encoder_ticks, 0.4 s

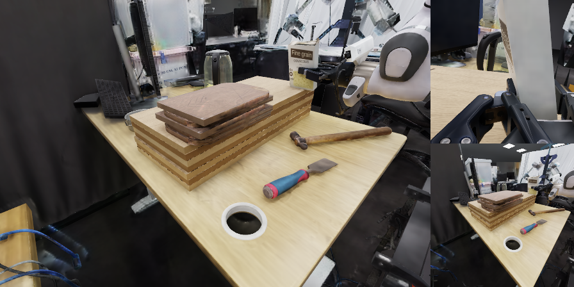R joints -7 18 -24 -144 148 102 9, 588 -208 201, 100 4 1, 3 -99 12, 43. Camera 164 513 357, 70 -51 -50, -61 -79 -4
1965,2251,1774,404,3728,3208,2145,43

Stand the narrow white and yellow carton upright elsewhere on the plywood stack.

1949,2263,1776,426,3687,3214,2239,42
